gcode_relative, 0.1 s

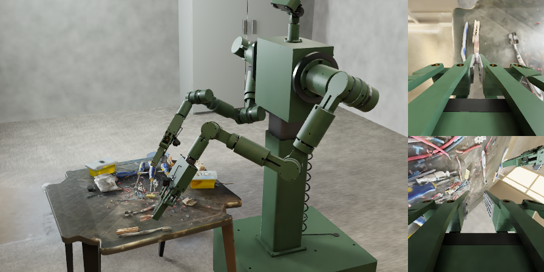R 574 -26 118, 63 54 -55, 1 71 71, 27. L 647 260 46, 56 0 -83, 0 -100 0, 8. Camera 992 1674 860, -32 -88 -34, -94 34 0

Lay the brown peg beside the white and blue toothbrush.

T1 G91 G1 X0.0 Y0.0 Z0.0 A0.0 B0.0 C0.0 S27.7
T2 G91 G1 X-0.1 Y0.1 Z-2.4 A0.0 B0.0 C0.0 S2.2
